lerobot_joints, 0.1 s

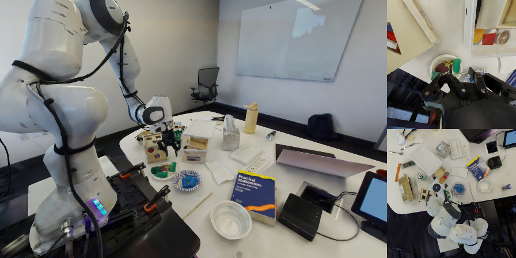R joints 50 37 -21 -139 30 169 146, 424 150 101, 2 -11 -99, 59 -80 10, 54. Camera 0 -485 631, 62 65 -44, 72 -70 -2
{"j1.pos": 50.4, "j2.pos": 36.7, "j3.pos": -20.9, "j4.pos": -138.8, "j5.pos": 30.3, "j6.pos": 168.5, "j7.pos": 145.8, "grip.pos": 62}

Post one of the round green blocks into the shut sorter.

{"j1.pos": 47.7, "j2.pos": 38.2, "j3.pos": -18.4, "j4.pos": -138.3, "j5.pos": 31.6, "j6.pos": 169.7, "j7.pos": 144.5, "grip.pos": 62}
